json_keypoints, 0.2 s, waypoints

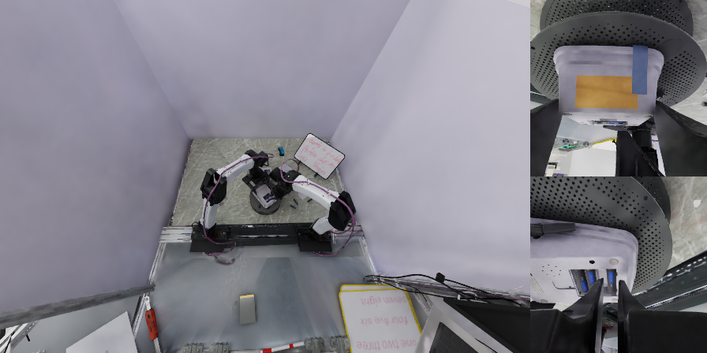R 193 -65 125, 16 10 -98, -76 -62 -18, 13. L 250 14 118, -15 -11 -98, 64 -77 -1, 85. Camera -160 12 972, 50 -3 -87, 1 -100 3
{"right": {"points": [173.9, -77.0, 243.0, 205.2, -54.6, 128.1, 180.0, -75.2, 122.0]}, "left": {"points": [267.1, 26.7, 236.3, 283.0, -26.8, 117.9, 216.1, 54.1, 118.8]}}

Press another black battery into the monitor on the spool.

{"right": {"points": [205.8, -130.2, 274.7, 235.9, -110.3, 159.0, 210.5, -132.3, 153.6]}, "left": {"points": [271.4, 30.2, 209.6, 272.3, 2.1, 88.6, 231.1, 50.5, 93.9]}}
